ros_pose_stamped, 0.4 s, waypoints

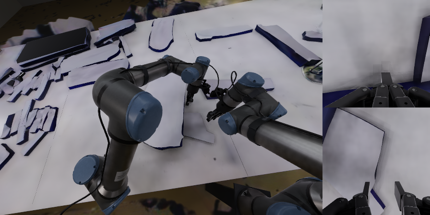R 389 -167 82, -17 25 -95, 55 -78 -30, 37. L 505 -19 26, -35 14 -92, -93 -12 34, 0. Camera 77 4 747, 45 19 -87, 21 -97 -10
right_pose: {position: {x: 0.3885, y: -0.1670, z: 0.0823}, orientation: {x: -0.943, y: -0.297, z: 0.045, w: 0.145}}
right_gripper: {position: 0.0373}
left_pose: {position: {x: 0.5054, y: -0.0188, z: 0.0257}, orientation: {x: 0.725, y: -0.661, z: -0.182, w: 0.067}}
left_gripper: {position: 0.0005}

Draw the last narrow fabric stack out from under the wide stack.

right_pose: {position: {x: 0.3857, y: -0.1597, z: 0.0567}, orientation: {x: -0.942, y: -0.298, z: 0.046, w: 0.145}}
left_pose: {position: {x: 0.5002, y: -0.0188, z: 0.0254}, orientation: {x: 0.717, y: -0.657, z: -0.214, w: 0.095}}
left_gripper: {position: 0.0000}
